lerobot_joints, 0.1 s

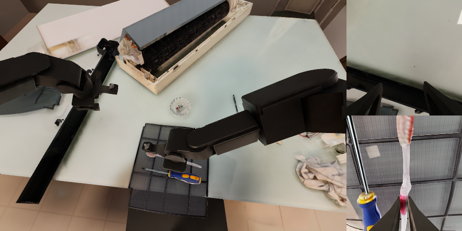R joints -56 12 115 -102 -57 -25 69, 352 15 33, 0 1 -100, 98 -19 0, 11. L joints 53 -53 -73 87 34 -45 -55, 544 305 116, 22 1 -98, -97 -5 -22, 60. Torso joints 20. Base. Camera 216 27 582, 50 0 -87, 0 -100 0
{"right_j1.pos": -55.8, "right_j2.pos": 12.1, "right_j3.pos": 114.8, "right_j4.pos": -102.5, "right_j5.pos": -56.9, "right_j6.pos": -25.0, "right_j7.pos": 68.6, "right_grip.pos": 11, "left_j1.pos": 52.9, "left_j2.pos": -53.1, "left_j3.pos": -72.7, "left_j4.pos": 87.5, "left_j5.pos": 34.2, "left_j6.pos": -44.9, "left_j7.pos": -55.0, "left_grip.pos": 60, "t1.pos": 20.0, "forward.pos": 0.0, "left.pos": 0.0, "turn_left.pos": 0.0}

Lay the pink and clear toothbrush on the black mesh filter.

{"right_j1.pos": -55.8, "right_j2.pos": 12.3, "right_j3.pos": 114.7, "right_j4.pos": -102.5, "right_j5.pos": -56.9, "right_j6.pos": -24.8, "right_j7.pos": 68.7, "right_grip.pos": 23, "left_j1.pos": 52.9, "left_j2.pos": -53.1, "left_j3.pos": -72.7, "left_j4.pos": 87.5, "left_j5.pos": 34.2, "left_j6.pos": -44.9, "left_j7.pos": -55.0, "left_grip.pos": 60, "t1.pos": 20.0, "forward.pos": 0.0, "left.pos": 0.0, "turn_left.pos": 0.0}
